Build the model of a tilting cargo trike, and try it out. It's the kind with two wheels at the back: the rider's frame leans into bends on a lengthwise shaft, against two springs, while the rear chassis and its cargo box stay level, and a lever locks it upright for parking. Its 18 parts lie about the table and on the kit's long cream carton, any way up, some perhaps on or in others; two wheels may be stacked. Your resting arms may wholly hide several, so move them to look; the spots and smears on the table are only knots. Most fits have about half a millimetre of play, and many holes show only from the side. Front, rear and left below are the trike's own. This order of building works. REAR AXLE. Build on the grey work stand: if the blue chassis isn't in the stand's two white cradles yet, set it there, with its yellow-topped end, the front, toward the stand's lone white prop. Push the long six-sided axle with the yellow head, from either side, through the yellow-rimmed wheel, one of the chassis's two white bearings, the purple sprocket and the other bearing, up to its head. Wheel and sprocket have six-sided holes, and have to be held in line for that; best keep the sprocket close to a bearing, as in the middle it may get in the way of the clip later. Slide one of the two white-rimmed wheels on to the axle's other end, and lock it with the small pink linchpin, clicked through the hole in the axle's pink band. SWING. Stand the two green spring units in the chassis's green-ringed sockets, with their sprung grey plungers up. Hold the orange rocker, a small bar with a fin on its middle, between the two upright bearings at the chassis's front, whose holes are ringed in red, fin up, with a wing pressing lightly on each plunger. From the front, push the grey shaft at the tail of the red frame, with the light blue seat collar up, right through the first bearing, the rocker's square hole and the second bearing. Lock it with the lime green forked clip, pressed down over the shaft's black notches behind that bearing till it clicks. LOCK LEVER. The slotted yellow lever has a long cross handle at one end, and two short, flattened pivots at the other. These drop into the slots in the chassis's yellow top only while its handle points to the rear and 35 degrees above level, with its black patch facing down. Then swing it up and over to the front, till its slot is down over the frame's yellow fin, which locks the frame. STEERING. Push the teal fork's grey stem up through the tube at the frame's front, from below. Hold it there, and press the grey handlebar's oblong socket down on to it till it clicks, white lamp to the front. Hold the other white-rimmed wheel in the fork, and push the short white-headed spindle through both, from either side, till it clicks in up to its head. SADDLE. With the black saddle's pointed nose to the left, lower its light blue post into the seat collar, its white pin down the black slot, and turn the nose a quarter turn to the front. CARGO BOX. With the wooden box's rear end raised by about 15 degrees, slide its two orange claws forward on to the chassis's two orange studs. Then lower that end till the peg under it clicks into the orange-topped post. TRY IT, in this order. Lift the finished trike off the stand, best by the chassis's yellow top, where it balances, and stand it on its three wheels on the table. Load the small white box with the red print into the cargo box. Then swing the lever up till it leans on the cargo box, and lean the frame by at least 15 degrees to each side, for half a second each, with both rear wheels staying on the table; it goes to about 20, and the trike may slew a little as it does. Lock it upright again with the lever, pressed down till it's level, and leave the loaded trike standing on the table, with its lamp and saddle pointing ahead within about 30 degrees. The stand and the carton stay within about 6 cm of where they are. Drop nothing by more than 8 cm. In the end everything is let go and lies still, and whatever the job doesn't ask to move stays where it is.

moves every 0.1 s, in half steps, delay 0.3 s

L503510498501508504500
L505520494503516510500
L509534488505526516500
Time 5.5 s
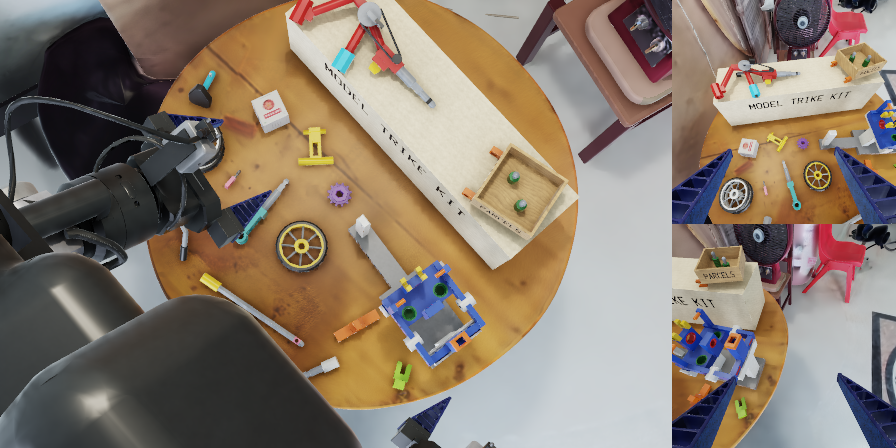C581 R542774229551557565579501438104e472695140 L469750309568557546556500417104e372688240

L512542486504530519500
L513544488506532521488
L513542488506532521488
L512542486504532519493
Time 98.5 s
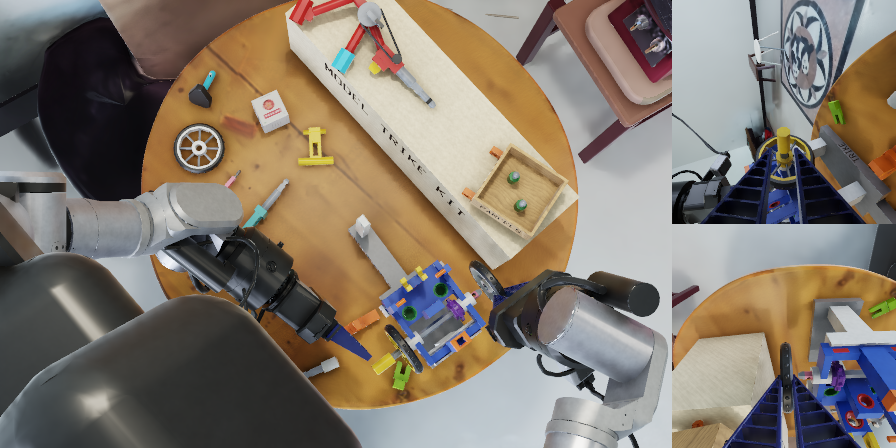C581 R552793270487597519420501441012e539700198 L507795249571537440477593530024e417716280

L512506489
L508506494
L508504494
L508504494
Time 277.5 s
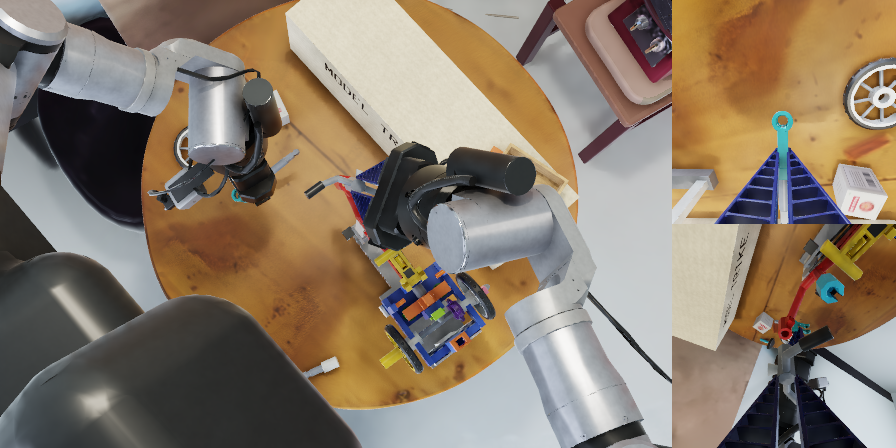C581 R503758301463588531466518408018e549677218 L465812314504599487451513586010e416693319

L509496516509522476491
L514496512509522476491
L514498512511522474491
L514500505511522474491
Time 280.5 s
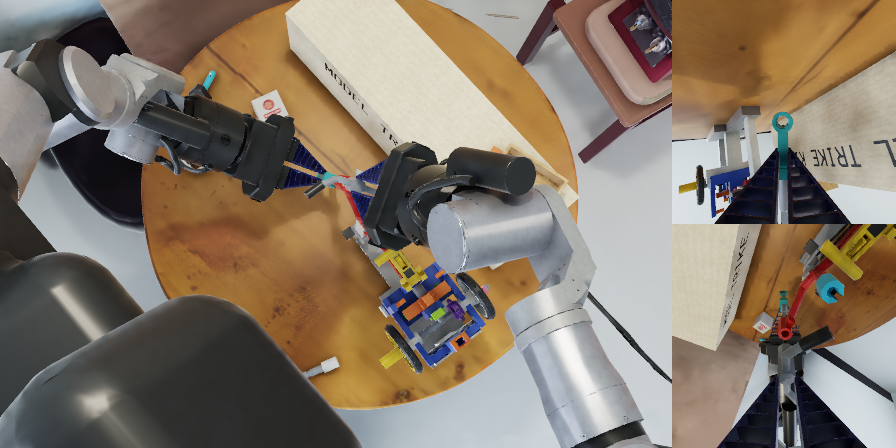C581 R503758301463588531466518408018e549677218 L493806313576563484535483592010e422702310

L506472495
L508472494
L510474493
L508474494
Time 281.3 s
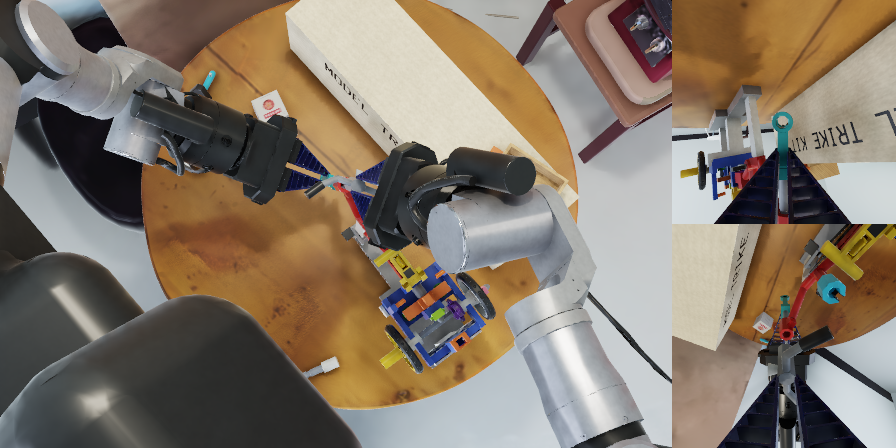C581 R503758301463588531466518408018e549677218 L494798311576563484534482592010e416694318

L505474494
L505474494
L504484495
L500494497
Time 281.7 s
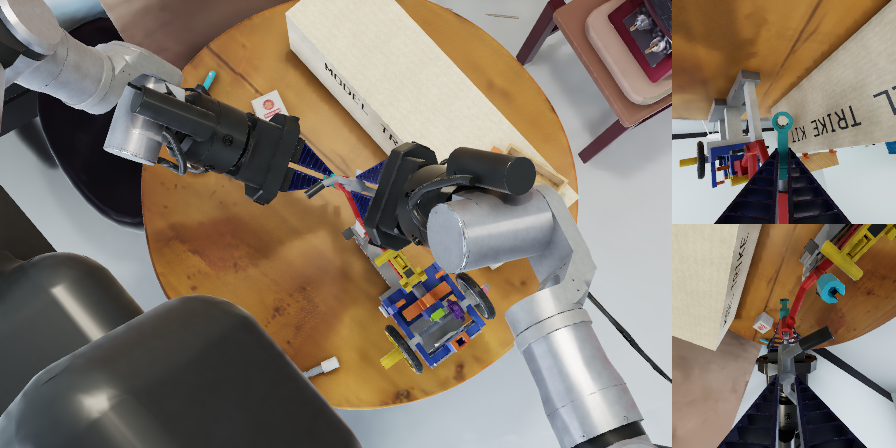C581 R503758301463588531466518408018e549677218 L495793310576563484534482592010e413690320

hold
hold
hold
hold
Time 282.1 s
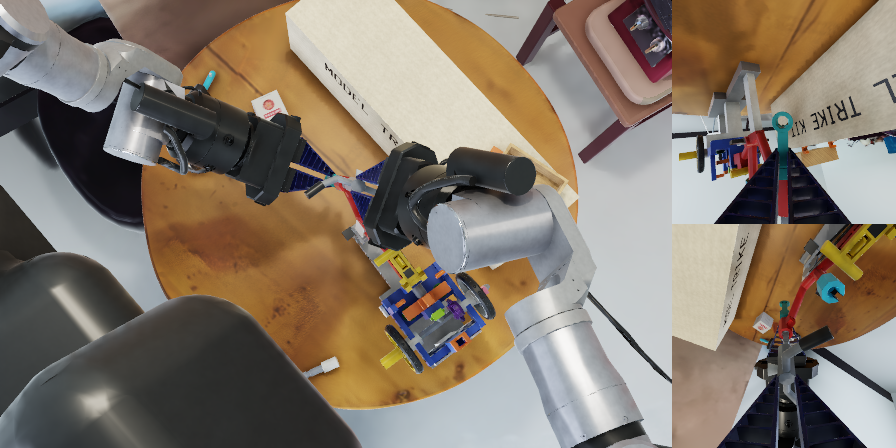C581 R502758301463587531466518408018e549677218 L495790309576563484534483592010e412689321

R499506498
R497512500
R498516501
R500516503
R500514503
R500514503
R500514503
R500514503
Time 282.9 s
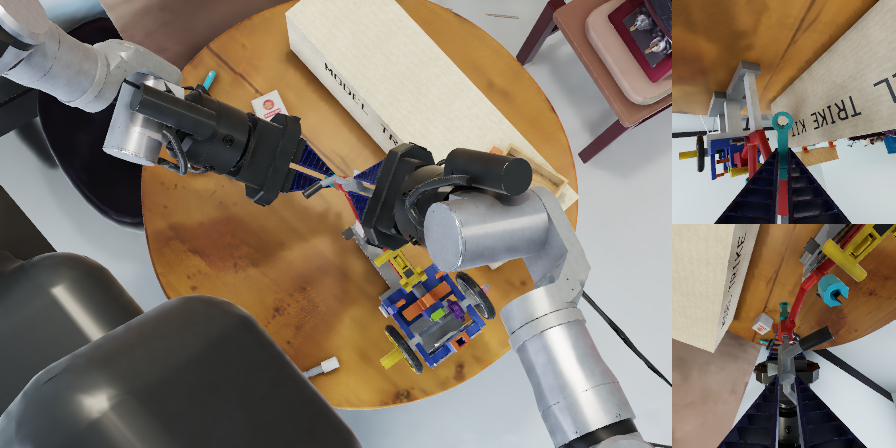C581 R502760301462587531466518408018e548678219 L495790309576563484534483592010e411688321

R500514503
R498512501
R498508501
R498510501
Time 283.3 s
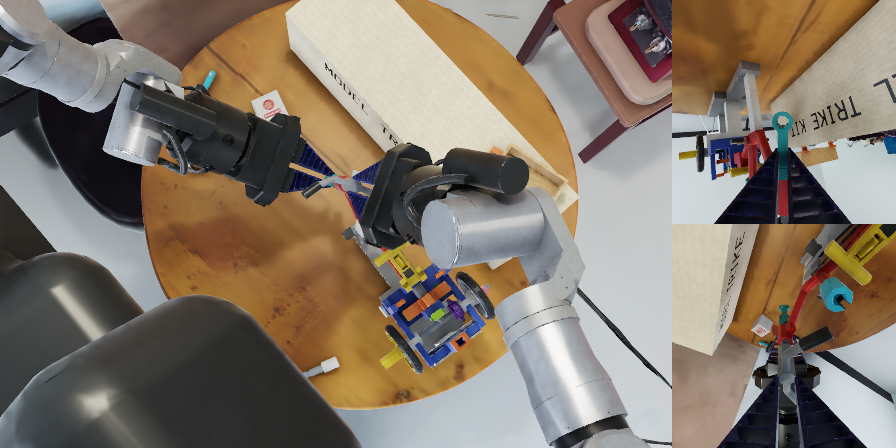C581 R502763302463587531466518408018e547680220 L495790309576563484534483592010e411688321

R498512501
R498510501
R500506500
hold
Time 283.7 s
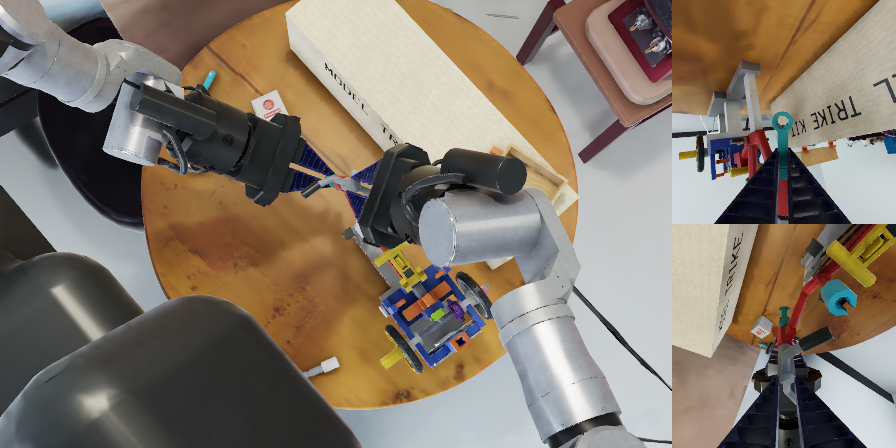C581 R501765303463587531466518408018e546681220 L495790309576563484534483592010e411688321

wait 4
R500502500500500500514 L500500500500502500514
R500502500500500500510 L500500500500502500510
R500502500500500500508 L501500502500500500507
hold
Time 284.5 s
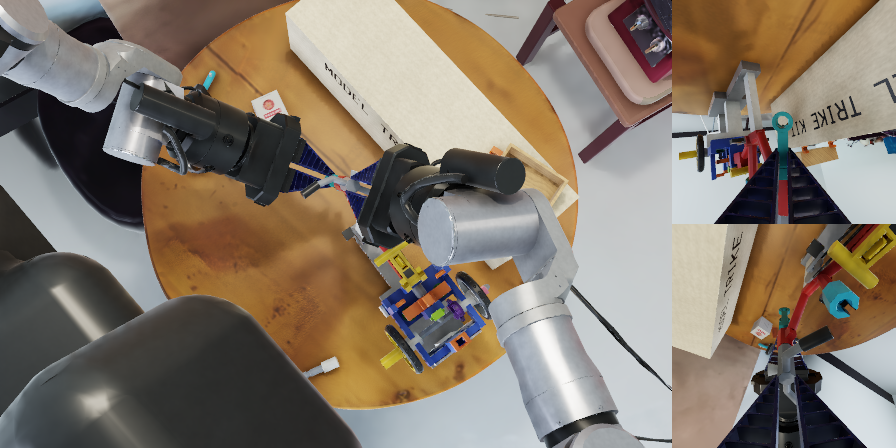C581 R501766303463587531466518408018e545681220 L495790309576563484534483592011e411688321

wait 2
R505490496 L491494502
R510480493 L482488503
R519462488 L466476508
R520450487 L459468509
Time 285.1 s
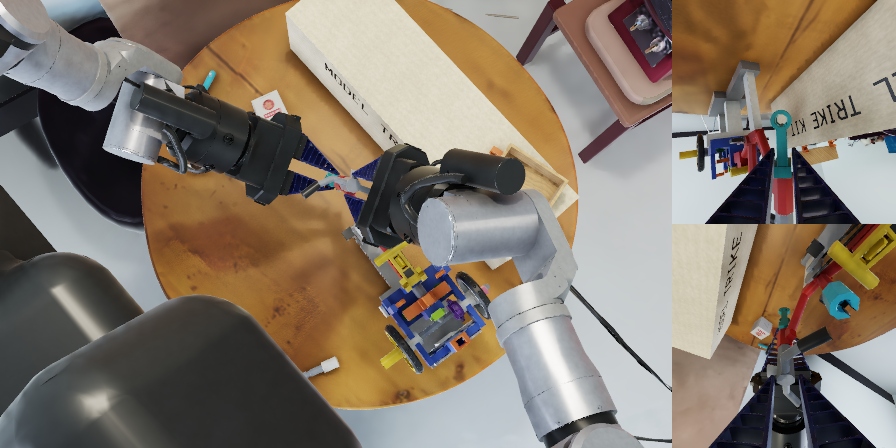C581 R501766302463587531466518408027e546681220 L495790310576563483534483592019e411688322

R512466493 L475478506
R500486497 L494492499
R497496500 L502496499
hold
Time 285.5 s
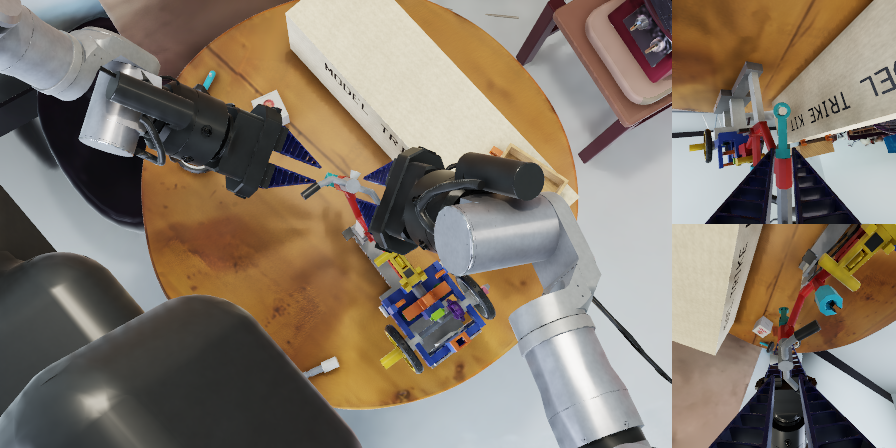C581 R505759300463588531466518408027e549678217 L489786311576563484535483592019e406684323

hold
R517498480 L498502487504508499500
R534498459 L494506475512516499500
R543500447 L489510466514520499500
R539498446 L491510462513520500500
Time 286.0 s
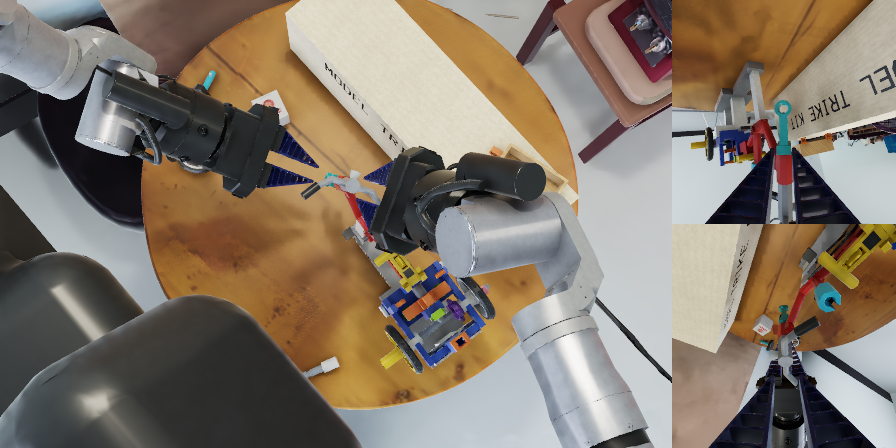C581 R506758299463587531466518408027e551677214 L488785310576563483536481591019e406683323

R541498444 L492510463513518500500
R541500444 L492508463514518499510
R541498444 L488510461514520499510
R540498447 L490510463512520499506
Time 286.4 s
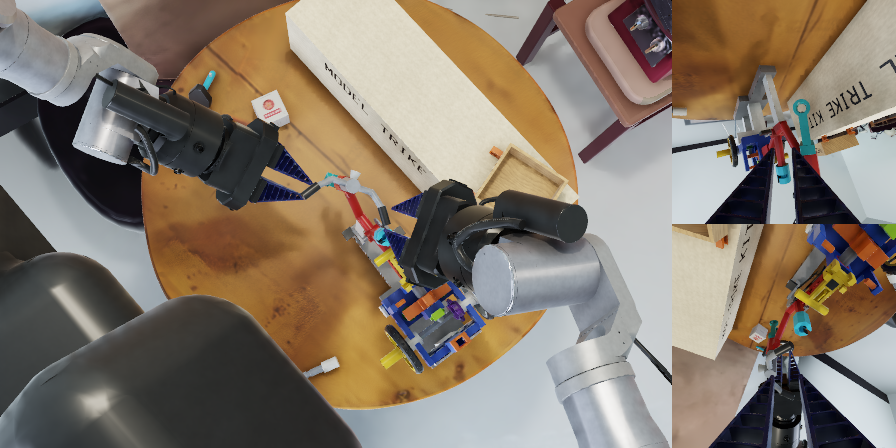C581 R515758287463588531466518408027e557675204 L486787304573565479549472582019e405684323

R542498446e509500446 L492510463514520499500
R542500443e505502444 L490510463514520499500
R542500446 L491508462512518499500
R540498447 L490510463514520499500
